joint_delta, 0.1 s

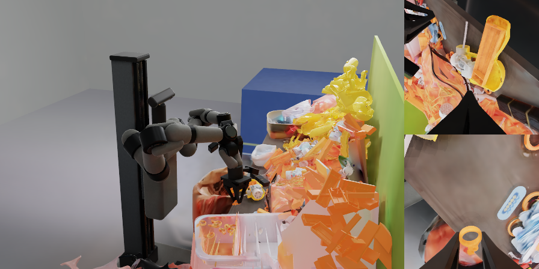R joints 29 144 86 -127 101 75 -31, 427 -150 48, 11 -5 -99, 90 -43 12, 23. L joints 59 96 114 -149 30 -13 -50, 362 63 108, 48 -61 -63, -23 61 -76, 0. Torso joints 313. Base. Camera 867 -1566 847, -36 87 -34, 93 38 0

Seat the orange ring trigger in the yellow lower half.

R426499455480471463440493 B500500500
